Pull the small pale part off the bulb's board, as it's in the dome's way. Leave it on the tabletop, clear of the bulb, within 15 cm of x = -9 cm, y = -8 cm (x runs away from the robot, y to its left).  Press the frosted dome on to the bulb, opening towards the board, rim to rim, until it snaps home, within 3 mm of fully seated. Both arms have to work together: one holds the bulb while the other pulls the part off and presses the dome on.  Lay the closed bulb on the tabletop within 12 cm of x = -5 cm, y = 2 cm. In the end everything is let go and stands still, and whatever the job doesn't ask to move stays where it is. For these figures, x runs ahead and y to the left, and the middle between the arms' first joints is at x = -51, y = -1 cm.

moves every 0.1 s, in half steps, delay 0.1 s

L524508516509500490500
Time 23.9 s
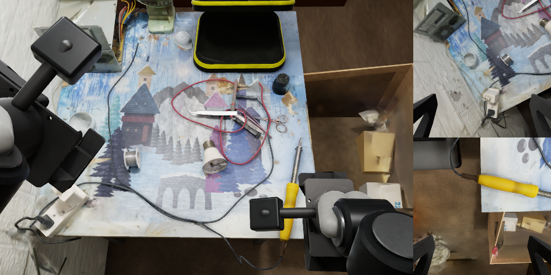C566 R540641279503600501503499600089e592553224 L454591302499583556578536448089e424508213

R498504494 L548520530518500477500
R498504494 L545524523512502480500
R498502494 L548528517511500478492
R498502494e493482504 L558526530515496472492
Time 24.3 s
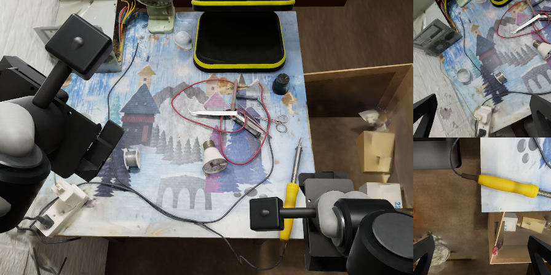C566 R540641279503600501503499600089e592553224 L460593308508577563582531453087e423510217

R499502496e491480505 L544526515507498481500e511508532
L539530512503496479500e513510534
R495498504 L548524523510492471500
L550538526507488465492
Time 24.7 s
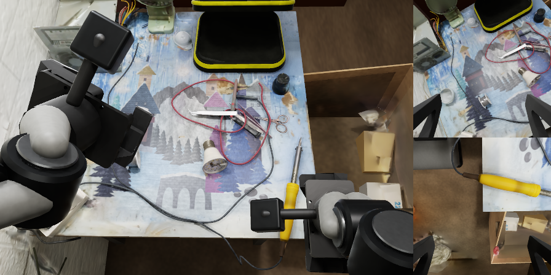C566 R540641278503600500503500600089e591551224 L470596313519569570589519458081e424512224

R499502496 L545544520506486466492
Re491482505 L541538521506484466491
Re491480505 L540540516503484466500
R501498504 L536542515502484467494
